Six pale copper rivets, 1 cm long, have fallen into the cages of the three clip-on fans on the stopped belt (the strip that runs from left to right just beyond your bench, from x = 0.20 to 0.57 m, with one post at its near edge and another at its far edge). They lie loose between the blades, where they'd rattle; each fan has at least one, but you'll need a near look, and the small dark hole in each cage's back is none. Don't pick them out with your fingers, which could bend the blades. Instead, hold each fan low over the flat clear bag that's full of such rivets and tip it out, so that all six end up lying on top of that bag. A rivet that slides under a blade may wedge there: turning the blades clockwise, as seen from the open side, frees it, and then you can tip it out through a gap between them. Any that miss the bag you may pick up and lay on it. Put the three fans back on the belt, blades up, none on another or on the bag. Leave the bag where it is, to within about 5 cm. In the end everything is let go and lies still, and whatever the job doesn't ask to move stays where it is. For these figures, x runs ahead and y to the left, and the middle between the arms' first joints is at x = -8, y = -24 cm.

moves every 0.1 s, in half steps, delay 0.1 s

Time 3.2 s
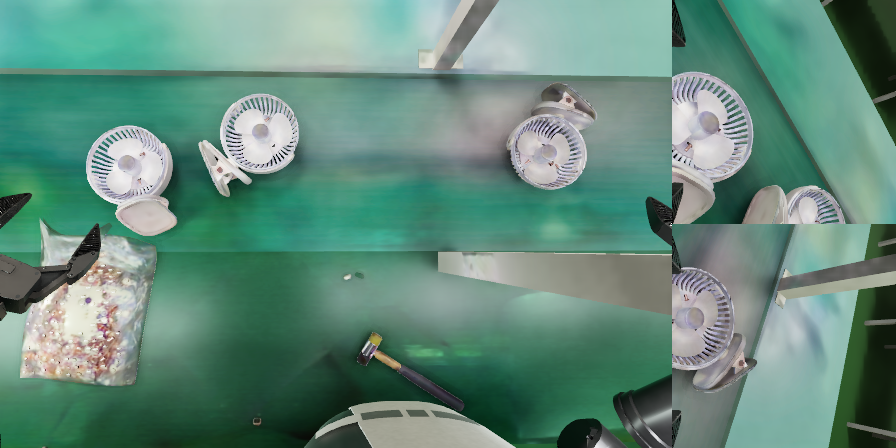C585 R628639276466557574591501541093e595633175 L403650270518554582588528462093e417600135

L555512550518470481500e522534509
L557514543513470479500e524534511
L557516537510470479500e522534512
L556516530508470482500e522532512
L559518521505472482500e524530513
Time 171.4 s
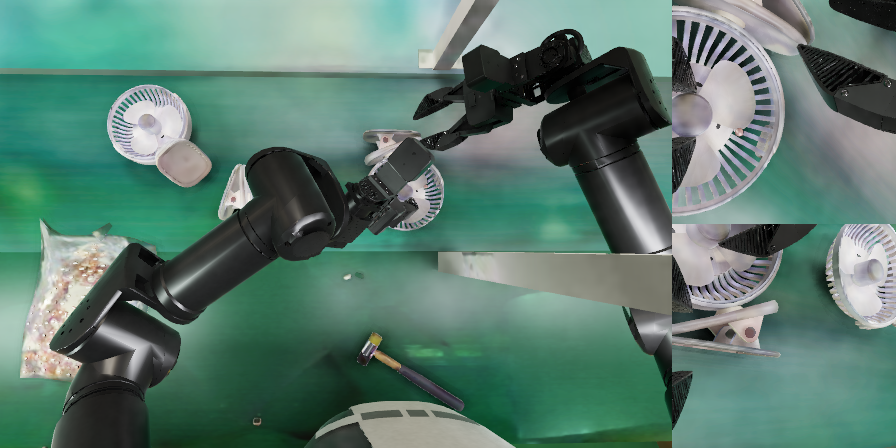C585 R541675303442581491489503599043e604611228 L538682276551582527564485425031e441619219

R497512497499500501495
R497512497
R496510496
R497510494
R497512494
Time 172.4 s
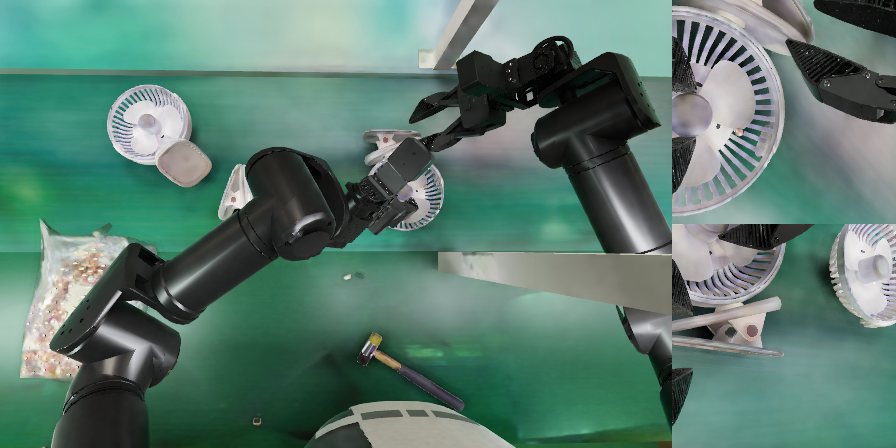C585 R540679303442581491489503599038e603612228 L538682276551582527564485425031e441619219

R499512496
R499508496
R499506496
R499504496
R499504496
R500504497
R500504497
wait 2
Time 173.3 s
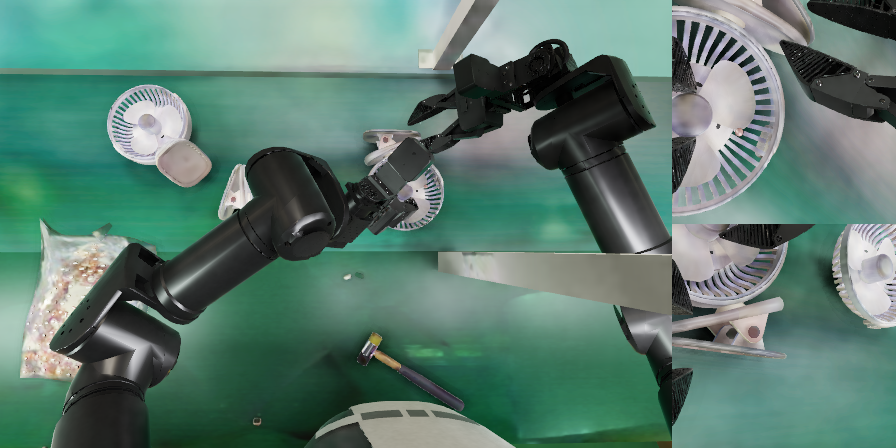C585 R540680303442581491489504599038e602612228 L538682276551582527564485425031e441619219

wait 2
L500500500500504500490
L500500500500510500490
L497502500500512500490
L499502499500512500490
L500502497500512500490
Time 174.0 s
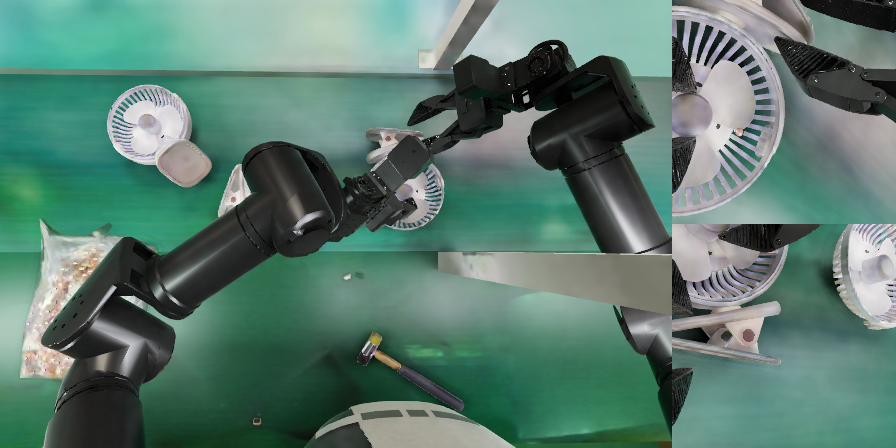C585 R540680303442581490489504599038e602612228 L538682276553582523558484420031e440617221

L501502499500512500490
L502500496500512500490
L502500496500512500490
L503500494500508500490
L503500494
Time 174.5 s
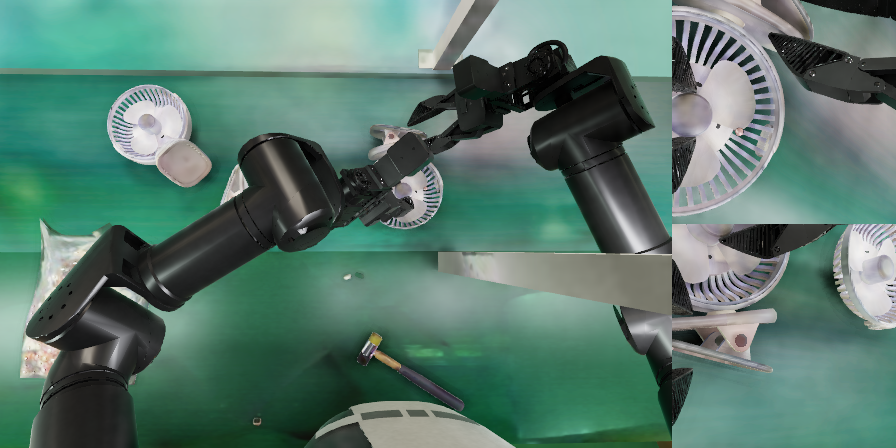C585 R540680303442581490489504599038e602612228 L538682277555582519552485416031e438614224

L504500493
L504500493
L504500493
L503500494
L503500494
L503500494
L504500496
L504500496499506499490
L504500496499512499490
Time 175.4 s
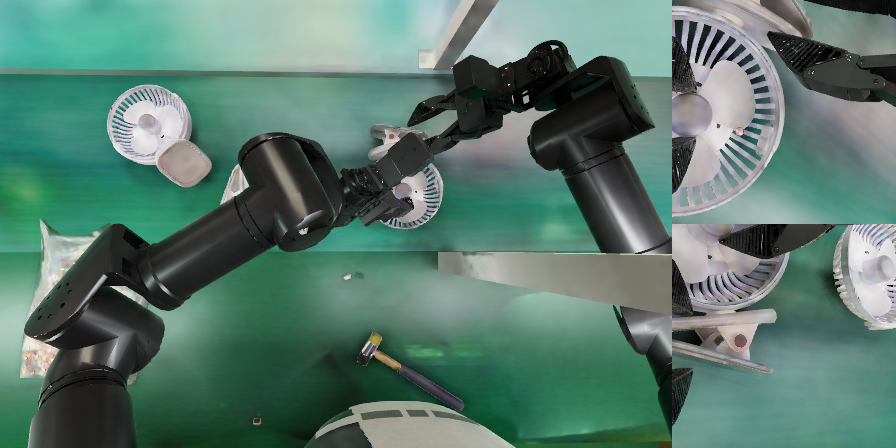C585 R540680302442581490489504599038e602612228 L538682277555582518550485415031e438613225

L504500496499512499490
L504500496499512499490
L504500496499512499490
L504500496499512499490
L504500496499512499490
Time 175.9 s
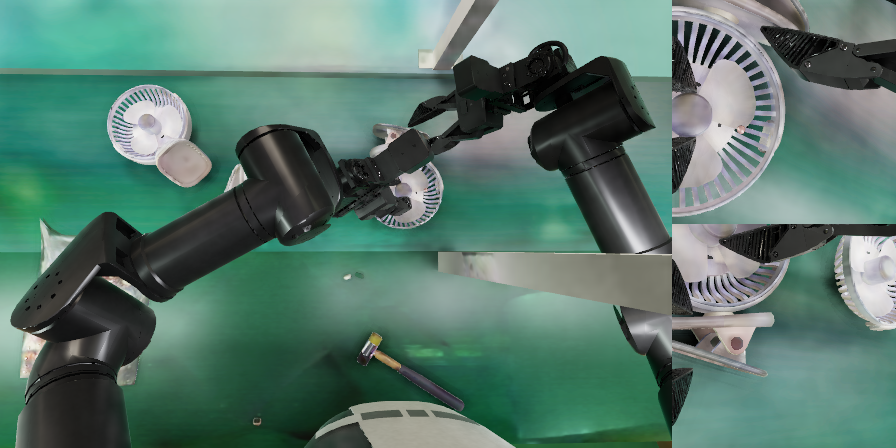C585 R540681302442581490489504599038e603612228 L538682277557581512541485410032e437610228

R497498503 L504502496500514497490
R497496503 L506502495500514497490
R497496503 L506502495499512499490
R496496504 L503502494499512499490
R496496504 L503502494499512499490
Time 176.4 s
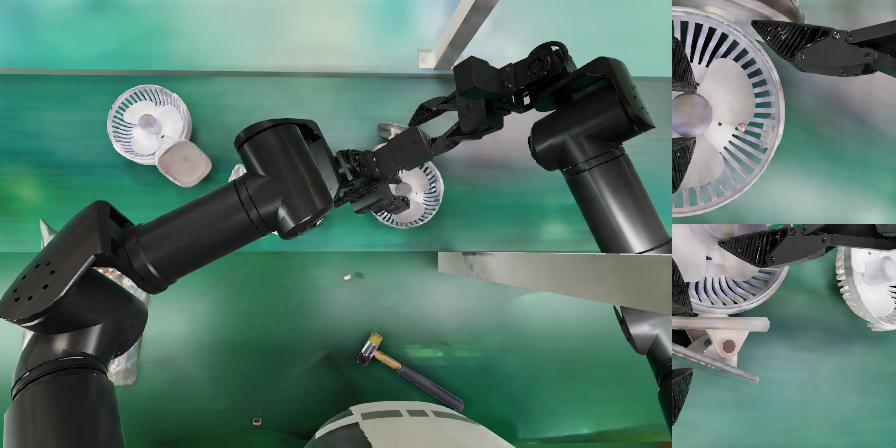C585 R541681302442581490489505599039e603612228 L538682277559581506530485406032e436606231

R496496504 L504502493499512499490
R496494504 L506500495499512499490
R496494504 L504500493499508499490
R496494504 L506502495
R496496504 L507502493
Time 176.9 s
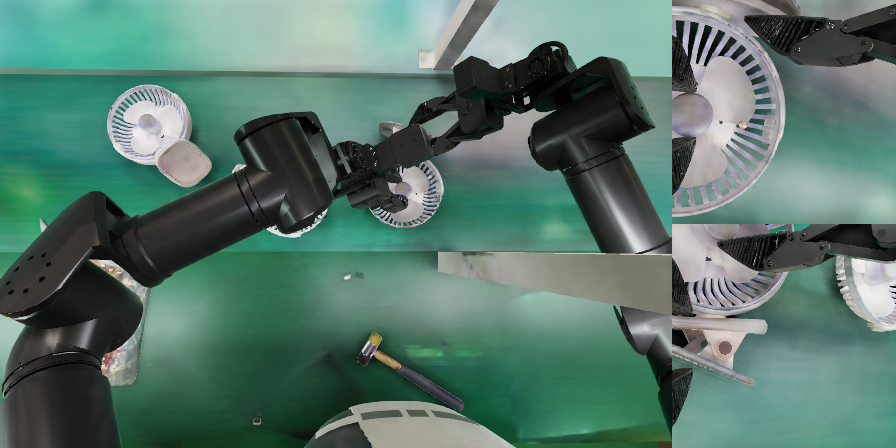C585 R541681302442581490489505599039e603612228 L538682277559580502524484404032e436604232

R496496504 L507500493
R496494504 L506500492
R496494504 L506500492
R496496504 L507500493
R496496504 L507500493
R496494504 L506500495499494499490
R496496504 L506500495499488499490
R496496504 L504500493499484501490
R497496503 L503502494499482501490
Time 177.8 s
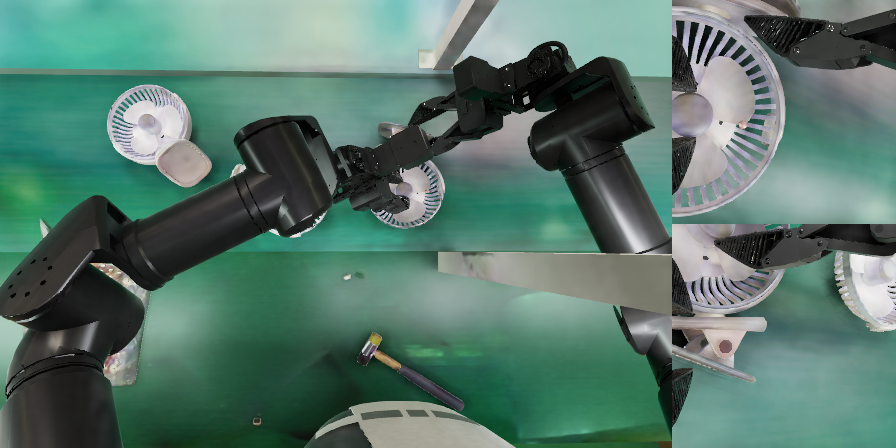C585 R540681302442581490489505599039e602612228 L538682277559580506531484406032e436606230

R500496503 L502502496500482500490
R501498504 L500502497499482499490
R503500503 L499504496497484500490
R503500503 L499502496499484501490
R503498503 L500502497499482501490
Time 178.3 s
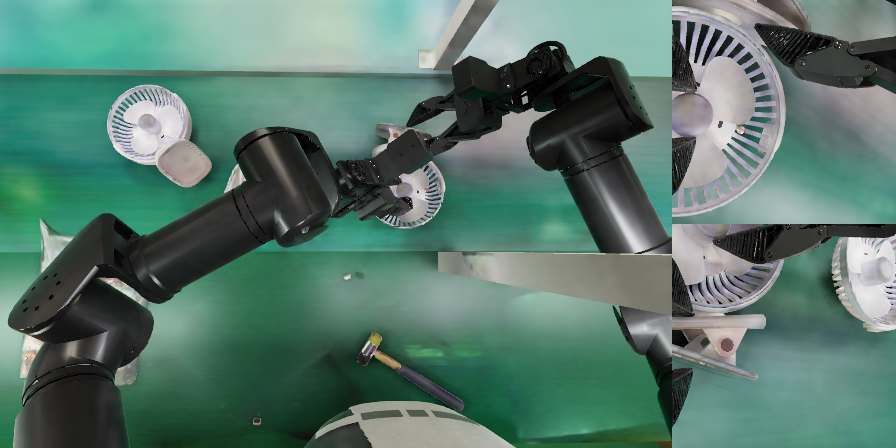C585 R539680302442581490489504599039e602612228 L538682277557581515545485412032e437611226

R503498503 L502500496499482501490
R503500503 L502500496499482501490
R503500503 L503500497500484500490
R503500503 L503502497499484499490
R503500503 L500502497497482500490
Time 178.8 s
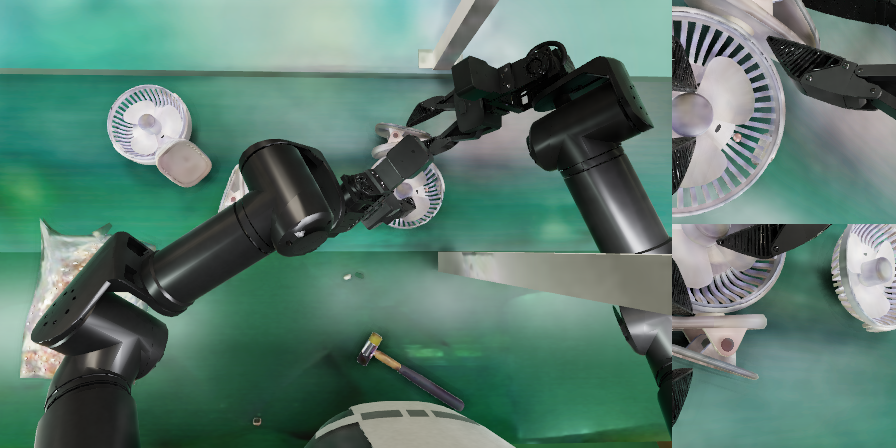C585 R539680302442581490488504599039e602612228 L538682277554581524558485420032e439617221

R503500503 L500502497499482501490
R503500503 L500500497499482501490
L502500496500490500490
L502502496
L499504496
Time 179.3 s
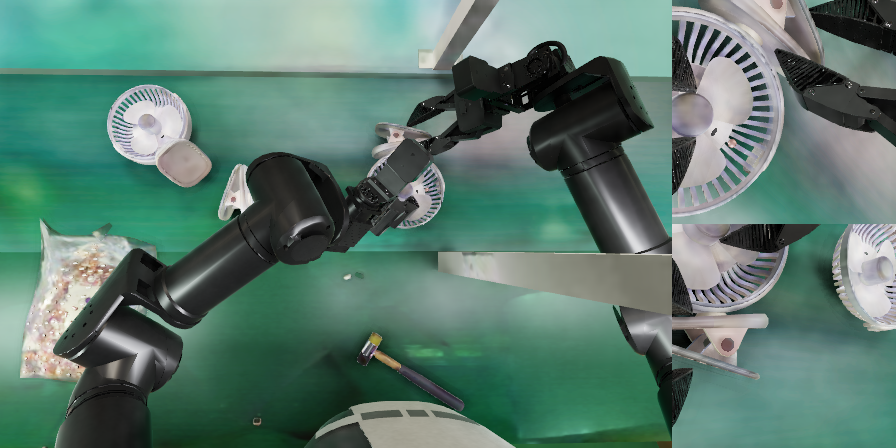C585 R540681302442581490489504599039e602612228 L538681277550581530567485427032e441621217

L497504497
L497504497
L497504497
L497504497
L497504497
R501498501500500500509 L497504497
R501498501500500500509 L497504497
R500498500500500500507 L497504497
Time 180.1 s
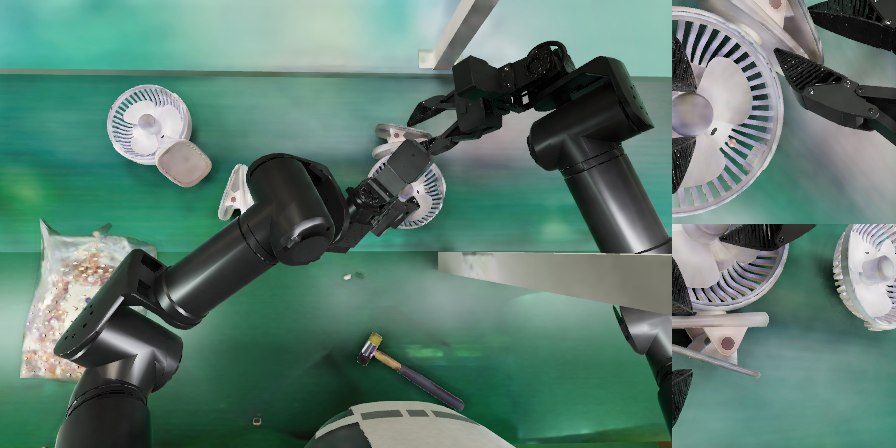C585 R540681303442581490489504599045e602612228 L539681277551581530567485427032e441621217

L496504498
L496502501
L496502501
hold
R500476500
R500452500
R503442500
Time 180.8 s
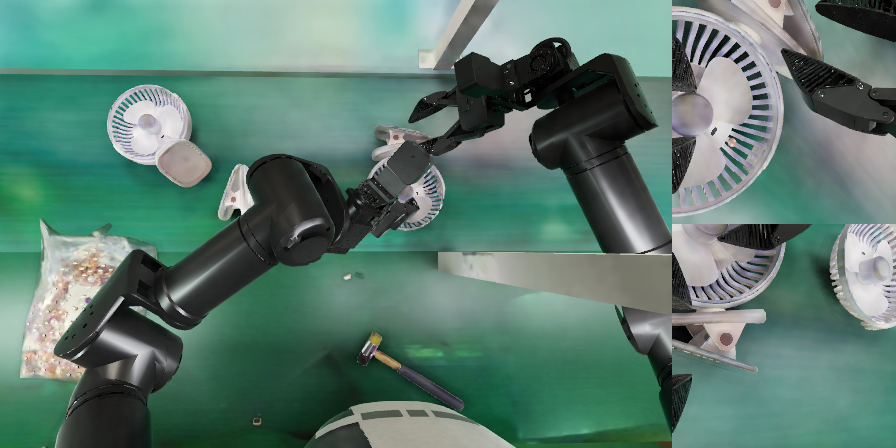C585 R540676303442581490489504599047e604611228 L538682276550581529567485427032e441621217

R507444502
R542436507
R575424512
R587428517
R575438515
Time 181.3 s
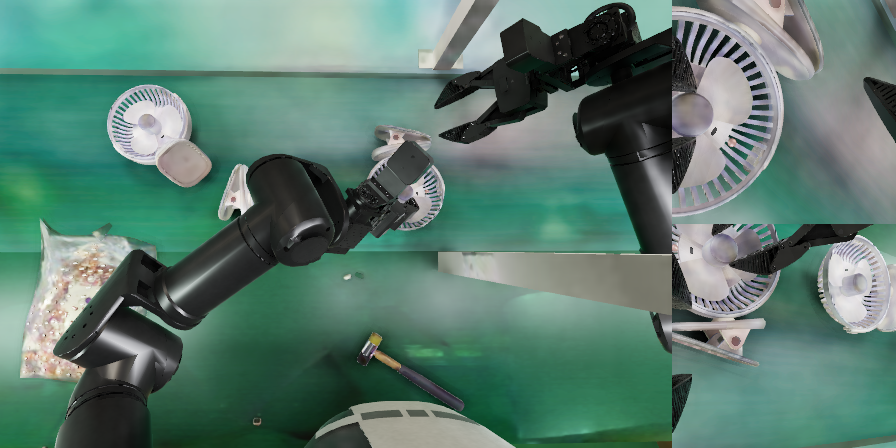C585 R552659305442581490489504599047e612606228 L538682276550581529567485427032e441621217

R569444512e547456506
R572444512e548450507
R549470508
R514494500
R497506494
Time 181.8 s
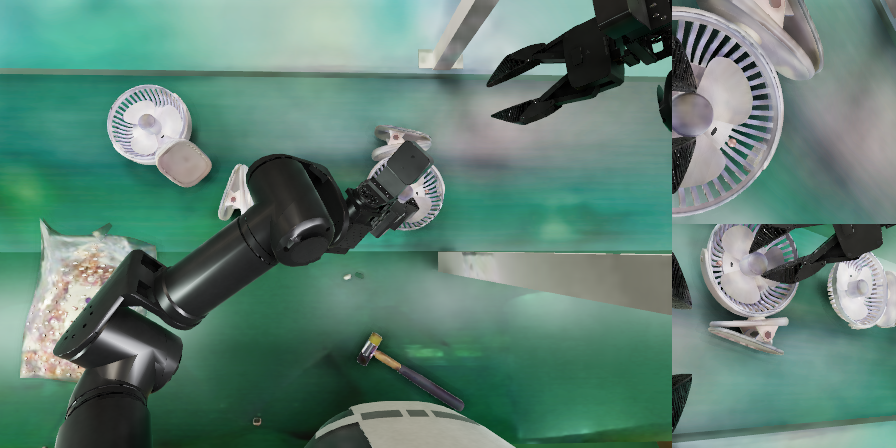C585 R565648307442581491489503599047e620598229 L538682276550581529567485427032e441621217

R499506496
R497506494
R497504494
R497502497
hold
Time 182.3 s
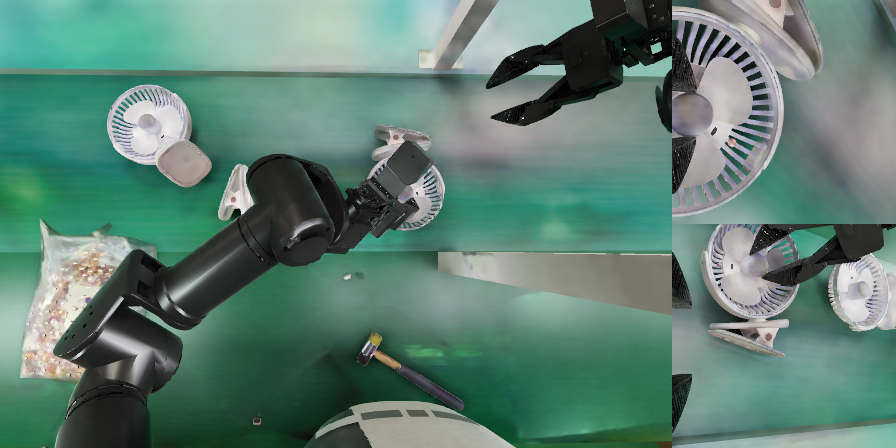C585 R565649307442581491489504599047e620599229 L538682276550581529567485427032e441621217

hold
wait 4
L496500496
L489500491501500501490
L488500490
L492500488
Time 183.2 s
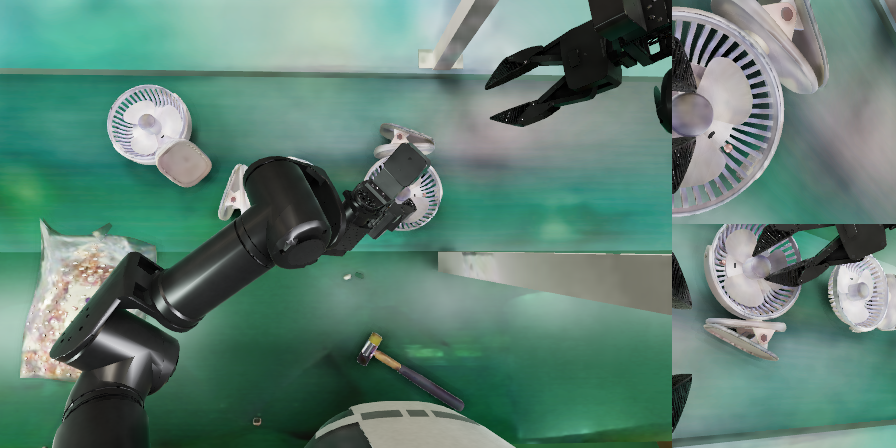C585 R564649307442581490489504599047e620599229 L536682275550581530567486427032e440621216

L497502491501502501490
L499504493
L502502493500500500515
L500502494500500500515
L502502496499502499513
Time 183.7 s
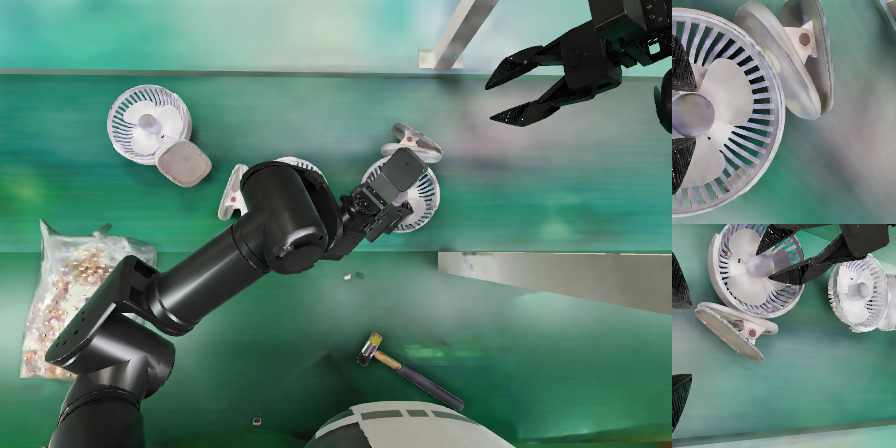C585 R564649307442581490489504599047e620599229 L535682275549582531567487427041e439621215

L503500497499502499506
L503500497
L503502497
L503502497
hold
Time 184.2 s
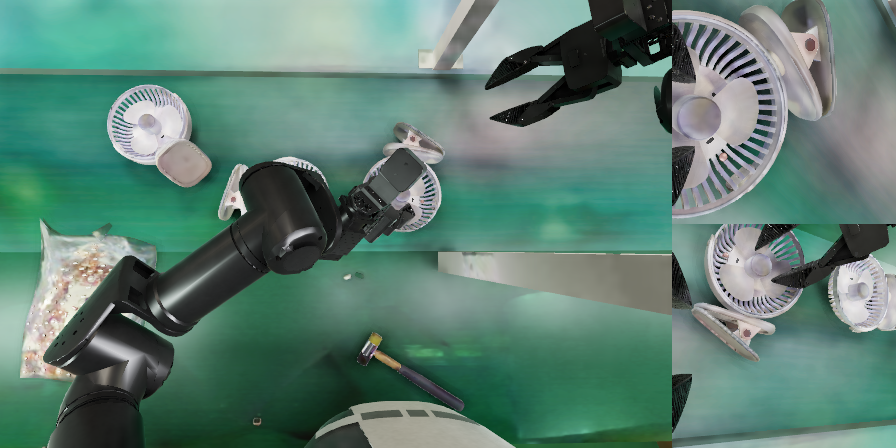C585 R564649307442581490489504599047e620599229 L535683275549581531567487427046e438620216

L501468501
L500436503500502500500
L489422541506518495500
L474430569507534490500
L454448579509532495494
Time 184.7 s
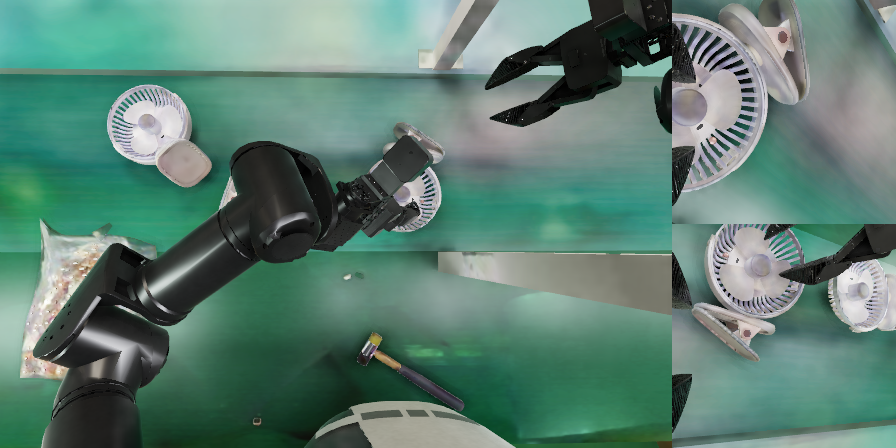C585 R564649307442581490489504599047e620599229 L535670279557579523555484418046e436614221

L459460567507528496494
L465466556506528497493
L464464558506528497500
L476480536504516499500
L485496517
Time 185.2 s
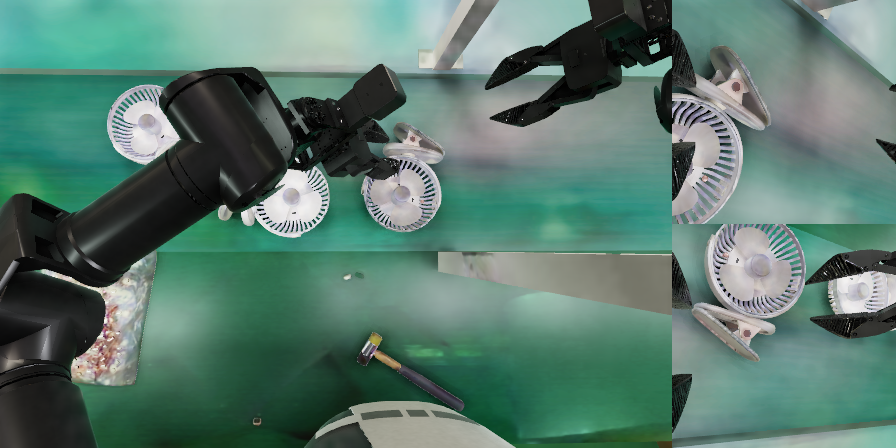C585 R564649307442581490489504599047e620599229 L527660293564575514535487407039e427599231

L497504497
hold
hold
L456474509500504500500
L415448517500510500500
L394436531503508503500
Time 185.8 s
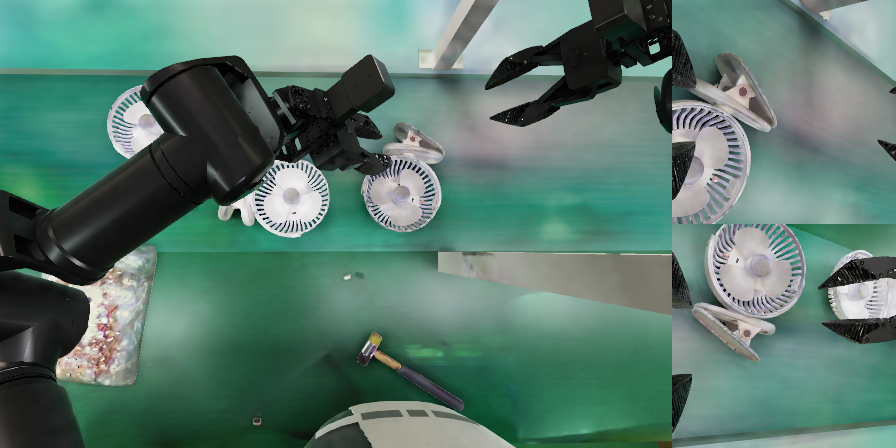C585 R564649307442581490489504599047e620599229 L519656294565575509530486406039e423594231

L403440526501508501500
L409442523503510500500
L403444526501510501500
L440468518
L477490511
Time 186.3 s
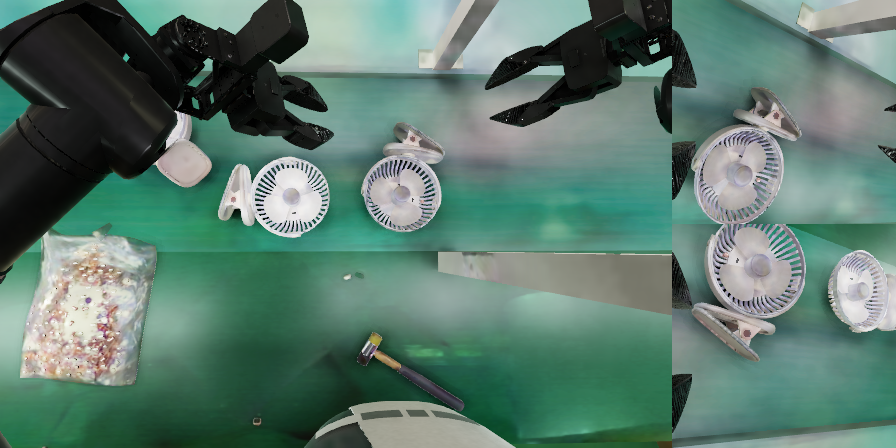C585 R564649307442581490489504599047e620599229 L498643299565576505523487404039e413583228

L502502496
hold
hold
R489510497500506503500e500510492
R461536490500518508500e501536469
R437564477500534514500e500564439
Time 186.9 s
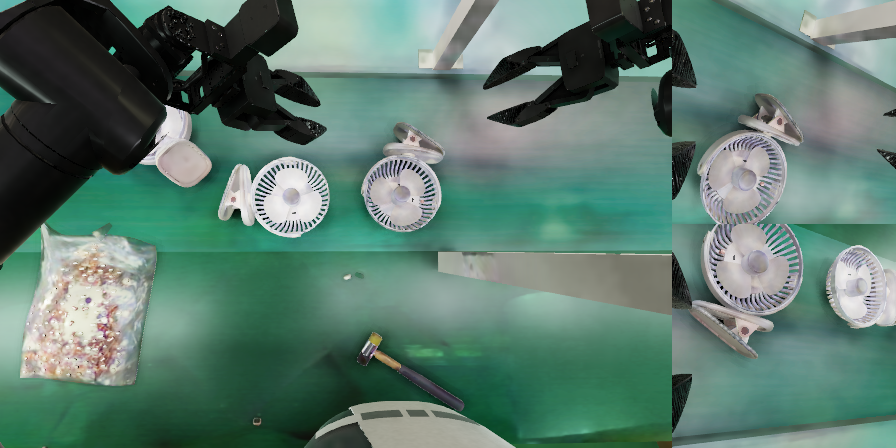C585 R562651307439579495496503600047e620602225 L498643299565576505523486404039e412582227

R433580459498544516500e501580414
R453578445498548513500e503576401
R476564446497542508500e503558407
R493542457496526504500e500536436
R498516480499510501500e501514472
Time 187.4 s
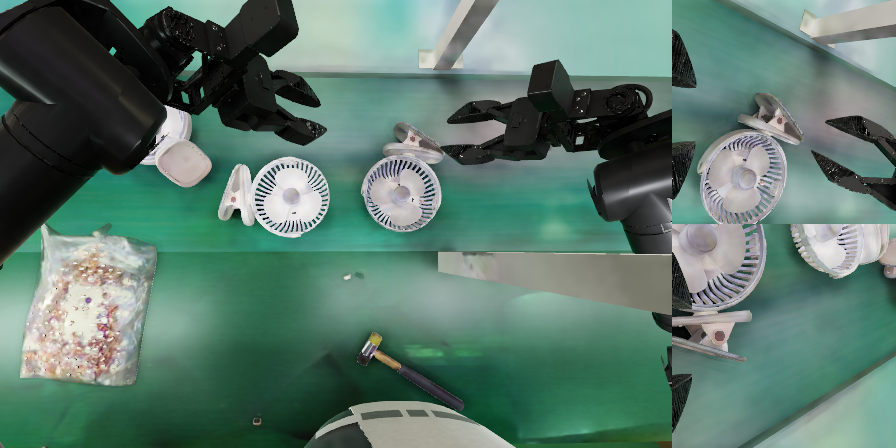C585 R552668297435574516531506595047e620616209 L498643299565576505523486404039e412582227

hold
hold
hold
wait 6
R497512500
R496524498
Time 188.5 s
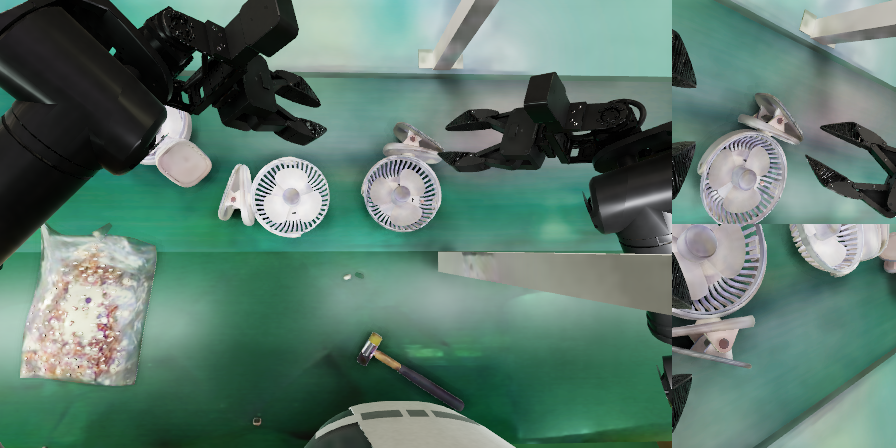C585 R552669297435574518532505595047e620617206 L498643299565576505523486404039e412582227

R492532497
R490532495
R492530497
R493528498497502500500
R492526497
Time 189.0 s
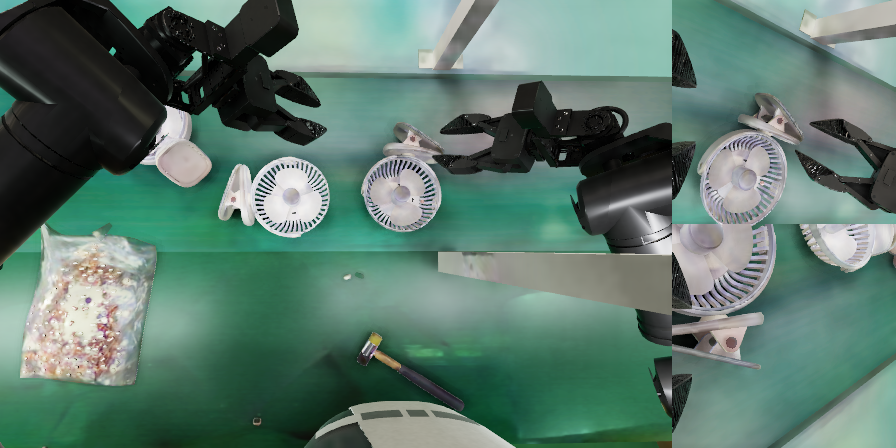C585 R551676297435574518533506594047e618619205 L498643299565576505523486404039e412582227

R493516498
R493516498500498500494
R492516500500498500494
R492516500500500500495
R493514501
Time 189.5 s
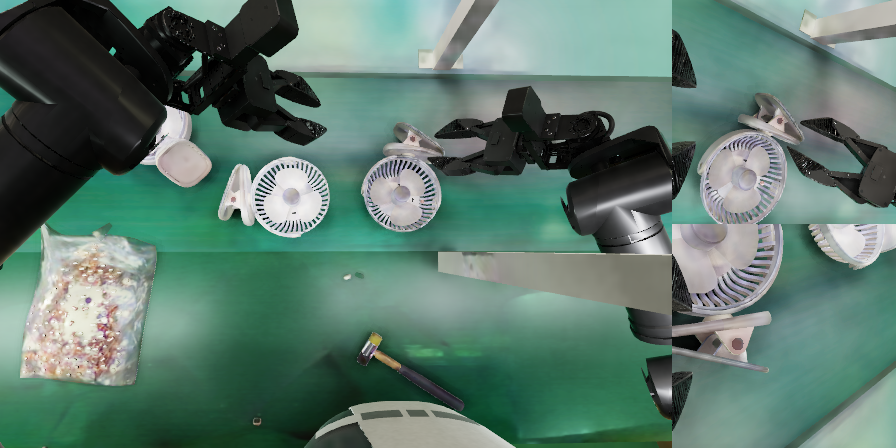C585 R550680297436574518533506594042e617620205 L498643299565576505523486404039e412582227

R493514498
R494510497499500499460
R494506497500498500460
R494500500500498500467
R496500501500500500473
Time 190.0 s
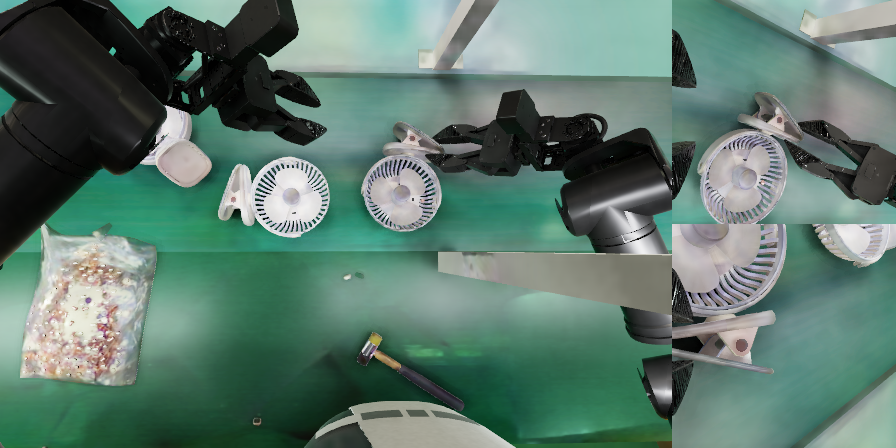C585 R549681297436574518533506594027e616620205 L498643299565576505523486404039e412582227

R497500500500500500473
R497500500500500500473
R497478500
R497456500
R497462503
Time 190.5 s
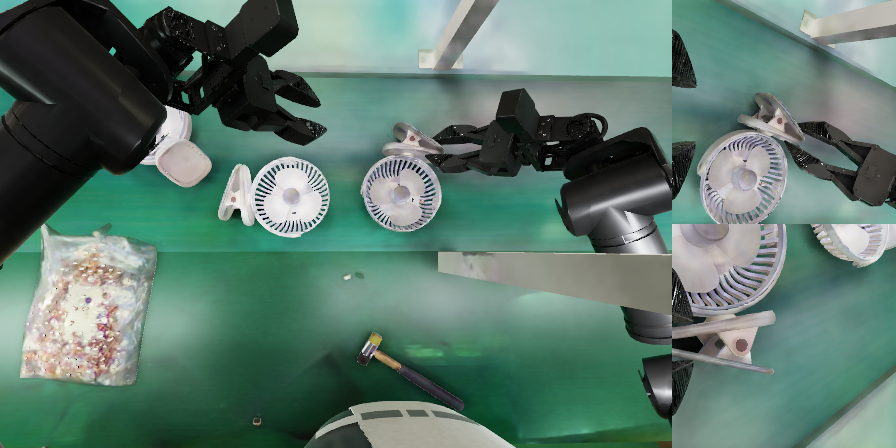C585 R549679296436575517533507594027e616620205 L498643299565576505523486404039e412582227

R501480507
R503494503
R501494501
R501494501
R501494501
R503496503
hold
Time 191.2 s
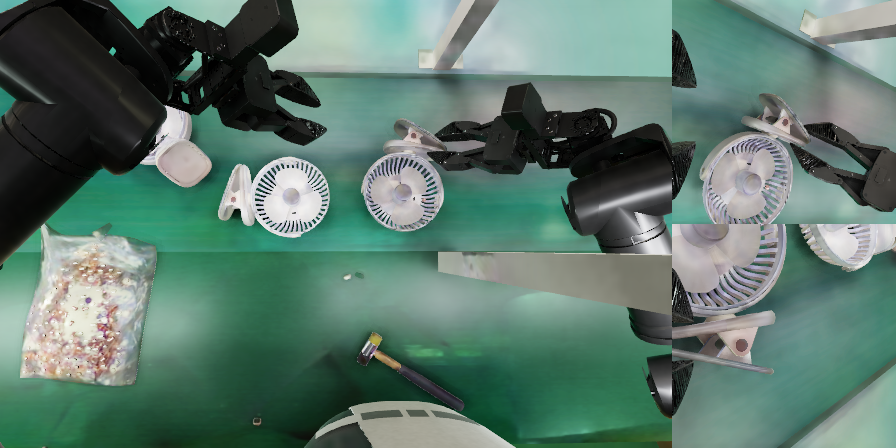C585 R549676297436575518533506594027e617619206 L498643299565576505523486404039e412582227

hold
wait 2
R489502503500488500490
R477502505500474500490
R473504506500474500490
R471504508500474500490
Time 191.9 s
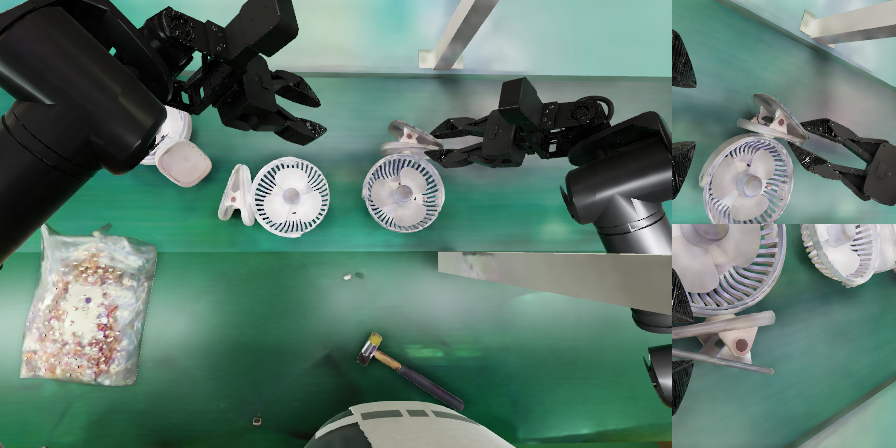C585 R546676298434574509520506598027e615617211 L498643299565576505523486404039e412582227

R470506506500472500490
R471504508500474500490
R471504508499474499490
R470504506499472499490
R471502508500474500490
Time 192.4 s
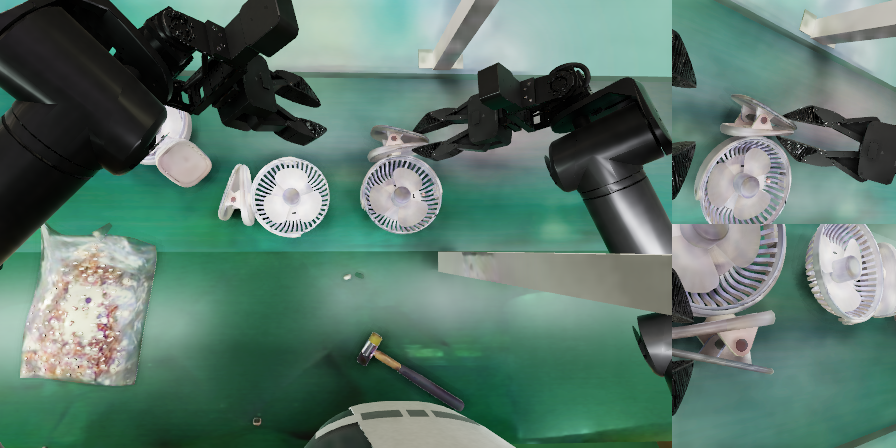C585 R539676299433574492495506600027e608613223 L498643299565576505523486404039e412582227

R474506508500474500490
R473508506500472500490
R471506508499474499490
R483512505499486499490
R493518504
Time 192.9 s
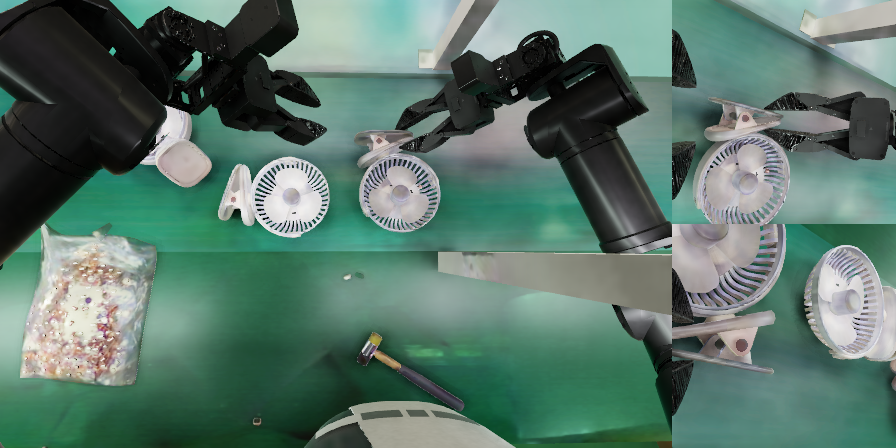C585 R533677300436574478474505596027e598608233 L498643299565576505523486404039e412582227

R501522499
R497518497
R496510498500500500515
R496506498500500500515
R496502498500498500514
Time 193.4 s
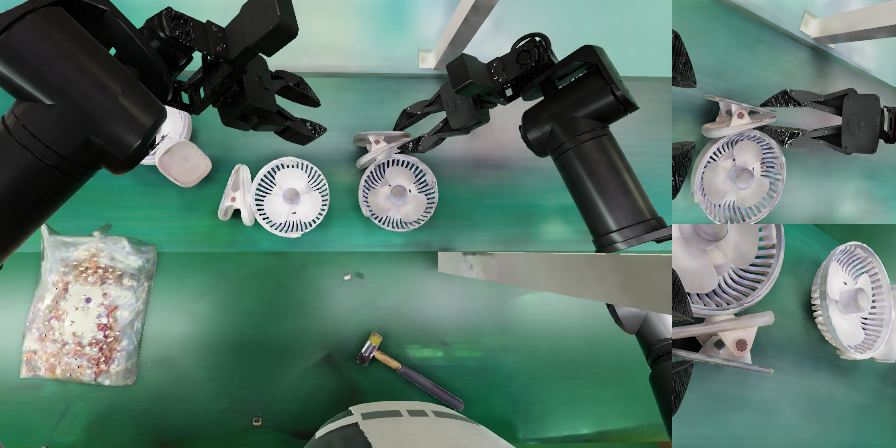C585 R533681300436574478474506596035e595607235 L498643299565576505523486404039e412582227

R496504498499500499506
R497504497
R497504497
R500504497
R500504497
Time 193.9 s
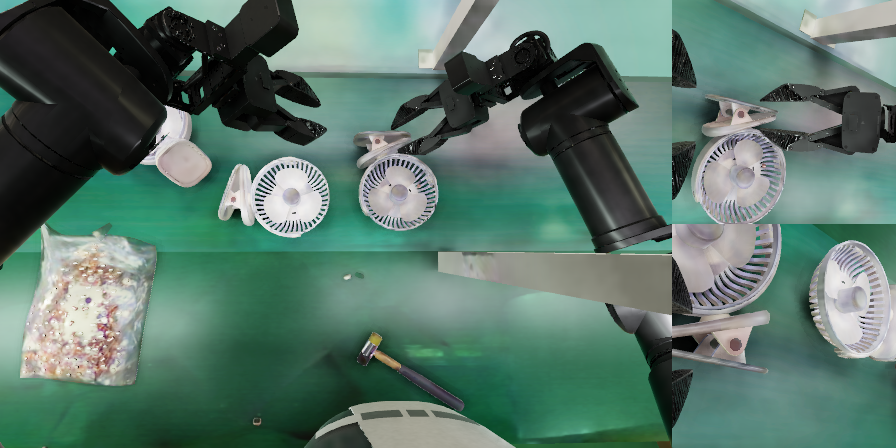C585 R533680300436574478474506596040e596607235 L498643299565576505523486404039e412582227

R503462500500500500511
R507420502500500500511
R542402518504498502509e559472502
R576412528e555456511
R601424537
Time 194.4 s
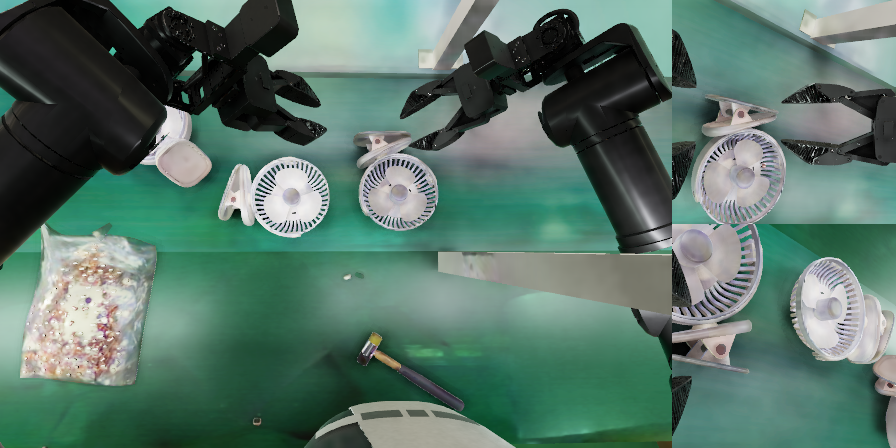C585 R540665302436574477473506596051e603604235 L498643299565576505523486404039e412582227

R597422538
R578436533
R561448530
R552456523
R555456523e515456516
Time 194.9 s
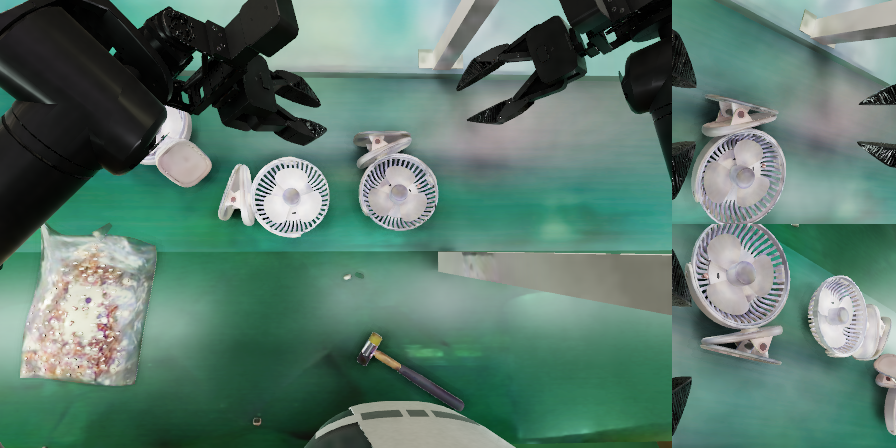C585 R558651308437574477472506596051e609595238 L498643299565576505523486404039e412582227

R535470517e514466512
R518490508
hold
hold
hold
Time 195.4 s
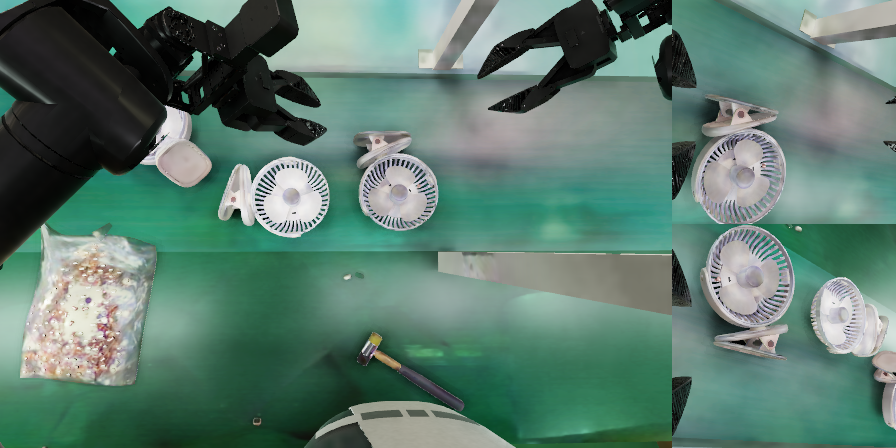C585 R562647310436574478473505596051e611590240 L498643299565576505523486404039e413583228

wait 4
L504502504501500499500e503504500
L512506513504504499500e510516505
L525514526507508496500e524532511
L539522529509510492500e536546512
L543534528509512492500e545558510
L545546521507512493500e554566507
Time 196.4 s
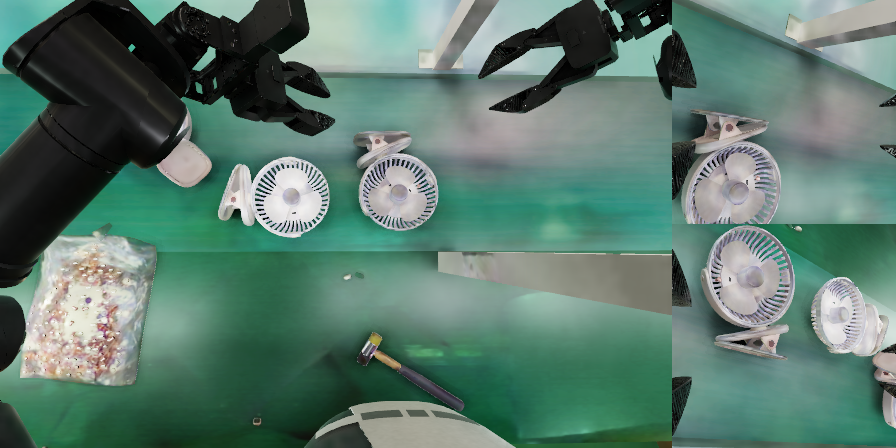C585 R562647310436574478473505596051e611590240 L503648305568573505515493401039e418591229

L543556514504512496500e558568503
L538566502502512496500e558566497
L533568491499512496500e555562492
L523566484496510498500e548554487
L519554482496506501500e539542488
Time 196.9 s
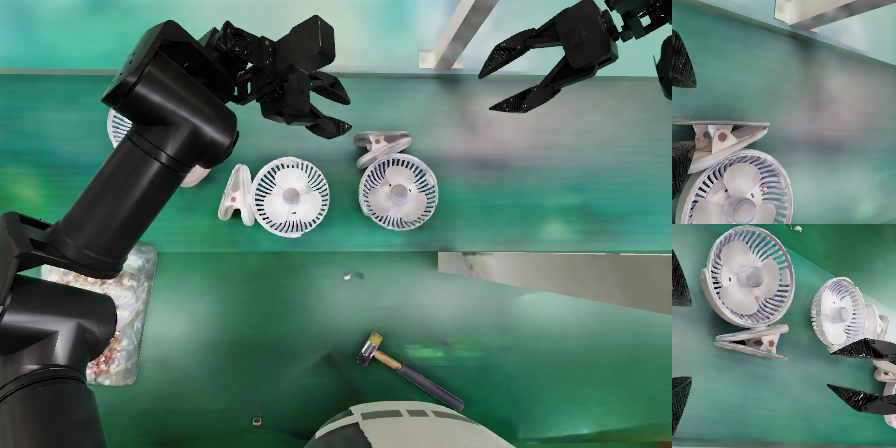C585 R562647310436574478473505596051e611590240 L511663305569573500504495400039e430604228

L513534488e524526491
L509512492e510510496
hold
hold
hold
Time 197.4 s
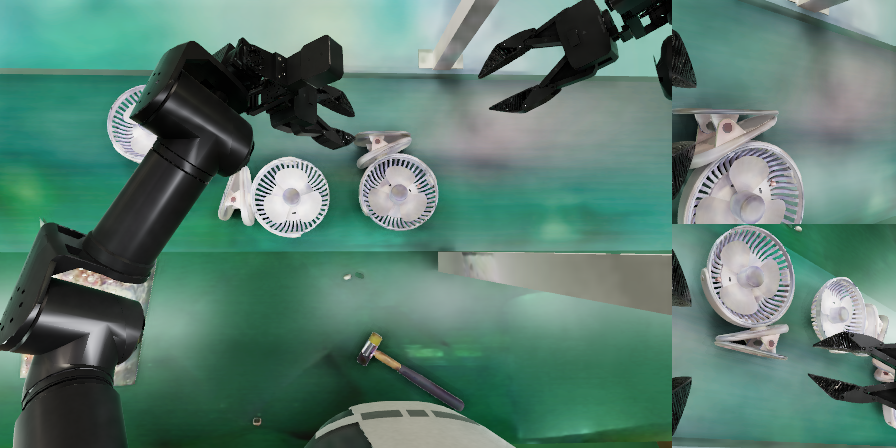C585 R562647310436574478473505596051e611590240 L512668303568573498503494400039e434609227

hold
L504510502
L507522502
L511530500
L511532497
L511532497
L510532499
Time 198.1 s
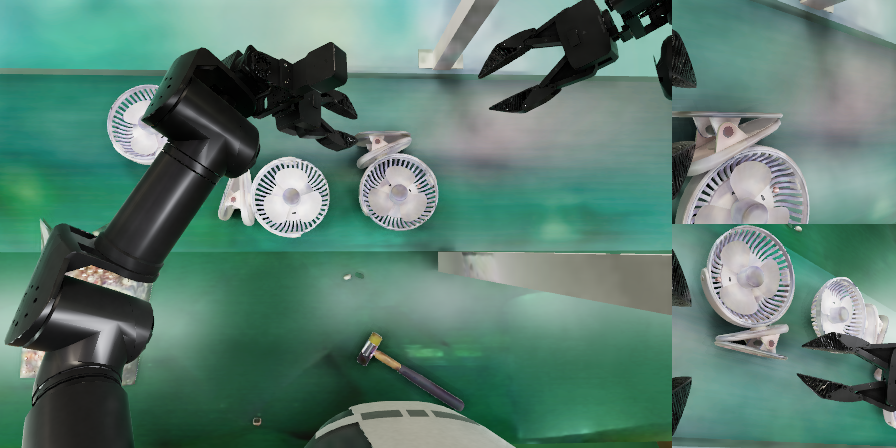C585 R562647310436574478473505596051e611590240 L514674304569573498503495400039e437611227

L510532499499500499500
L511530500
L507524499
L510522499
L510526499
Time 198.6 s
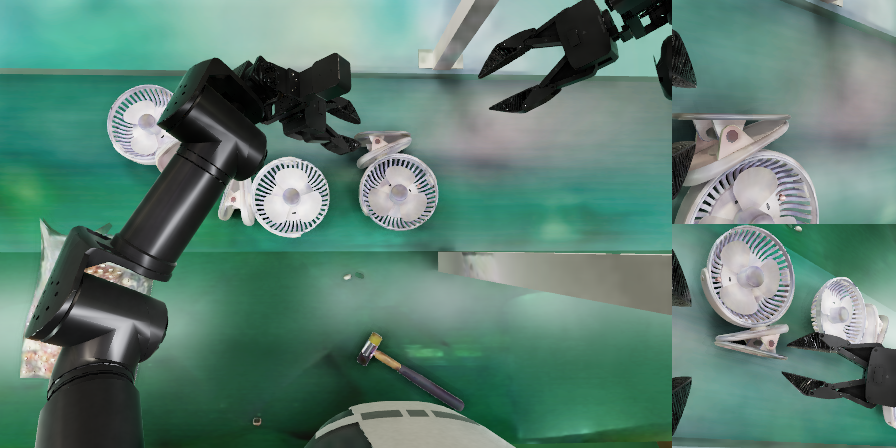C585 R562647310436574478473505596051e611590240 L516680304569572498504494400039e440612227

L511528497497500500492
L511528497499500501492
L508522500500500500491
L508514500500500500495
L503508500500500500469
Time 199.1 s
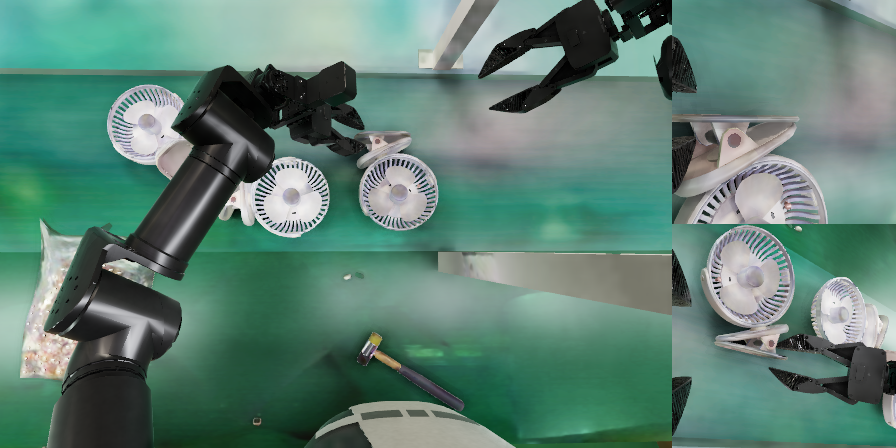C585 R562647310436574478473505596051e611590240 L519685304569572498504494400030e443613228

L504504499500500500471
L501502499500500500479
L500502500500500500495
L500502500500500500495
L500502500500500500495
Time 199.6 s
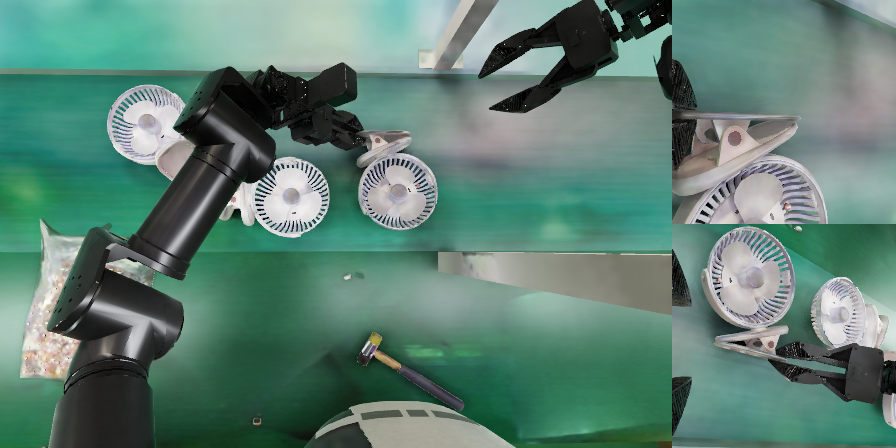C585 R562647310436574478473505596051e611590240 L519685304569572498504494400006e443613228

L500476500
L499450499
L499442499
L496452498501498499495
L464444476501486499495
